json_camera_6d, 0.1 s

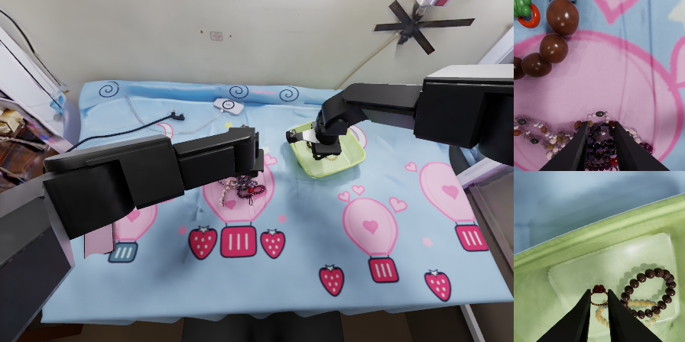R 181 -48 676, -1 48 88, -1 -88 48, 17. L -34 13 664, -1 49 87, 100 0 1, 26. Base. Camera 599, 0 -49 -87
{"right": {"position": [0.181, -0.048, 0.676], "rotation": [-1.000, 0.000, -0.012, -0.005, -0.877, 0.481], "gripper": 0.017}, "left": {"position": [-0.034, 0.013, 0.664], "rotation": [0.000, -0.874, 0.486, 1.000, 0.003, 0.005], "gripper": 0.026}, "base": [0.000, 0.000, 0.000]}

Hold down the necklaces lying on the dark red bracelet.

{"right": {"position": [0.181, -0.048, 0.676], "rotation": [-1.000, 0.001, -0.012, -0.006, -0.877, 0.481], "gripper": 0.010}, "left": {"position": [-0.034, 0.012, 0.666], "rotation": [-0.007, -0.872, 0.489, 1.000, -0.003, 0.008], "gripper": 0.027}, "base": [0.000, 0.000, 0.000]}
